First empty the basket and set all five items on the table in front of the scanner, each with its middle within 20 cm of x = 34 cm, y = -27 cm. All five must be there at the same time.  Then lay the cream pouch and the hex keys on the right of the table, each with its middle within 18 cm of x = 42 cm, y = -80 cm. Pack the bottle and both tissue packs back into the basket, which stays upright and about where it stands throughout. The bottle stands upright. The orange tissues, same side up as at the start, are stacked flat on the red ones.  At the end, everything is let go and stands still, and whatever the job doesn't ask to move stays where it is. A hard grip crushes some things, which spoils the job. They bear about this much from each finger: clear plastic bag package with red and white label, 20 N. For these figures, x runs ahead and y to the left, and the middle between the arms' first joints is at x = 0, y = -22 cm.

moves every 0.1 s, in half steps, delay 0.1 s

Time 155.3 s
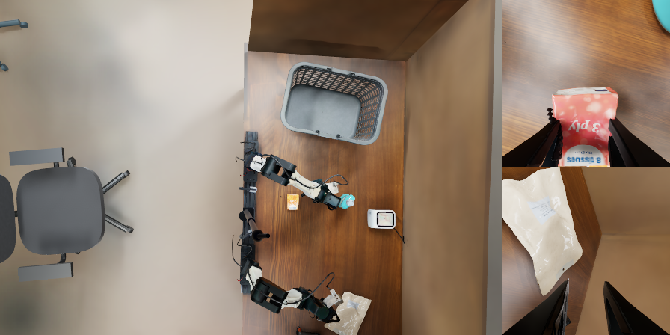C588 R615970084574542448526410465036 L596987234519598510525505403045

L526332549497494478500
L535362528495496472500
L530364539497496472500
L517362557501496476500
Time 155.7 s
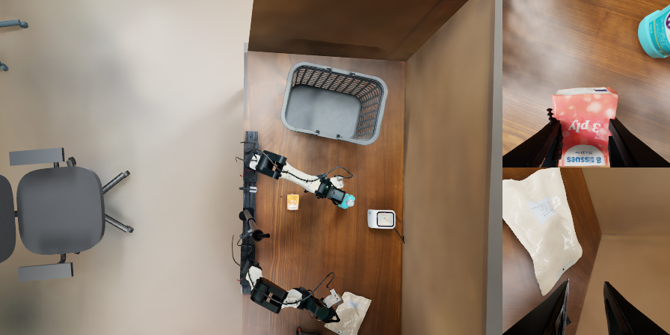C588 R615970084574542448526410465036 L597971241521597510529504404045

L520342577501492472500
L523366555499496470500
L517372557501496472500
L505374568503496476500
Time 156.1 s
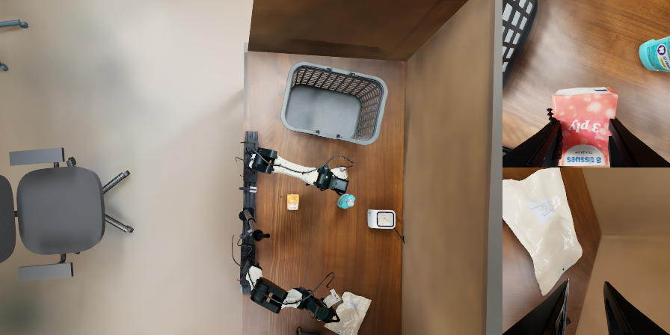C588 R615970084574542448526410465036 L598955251525596511533502406045

L506362584505492474500
L506354588505492468500
L502364588505494470500
L496374590507494472500
